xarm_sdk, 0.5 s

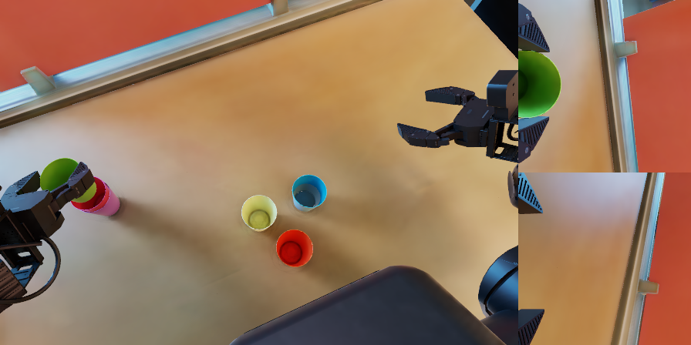R 375 -442 139, 75 32 -58, 40 -92 1, 108. L 498 281 203, 75 -13 -65, -18 -98 0, 78. Camera 151 22 766, 33 -14 -93, -40 -92 0
right.set_servo_cartesian([375.5, -442.3, 139.1, 178.7, -54.7, 24.8])
right.set_gripper_position(850)
left.set_servo_cartesian([497.6, 280.6, 203.4, -179.7, -49.6, -10.6])
left.set_gripper_position(613)

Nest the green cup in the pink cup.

left.set_servo_cartesian([495.8, 281.2, 167.5, -179.6, -49.6, -10.6])
left.set_gripper_position(286)
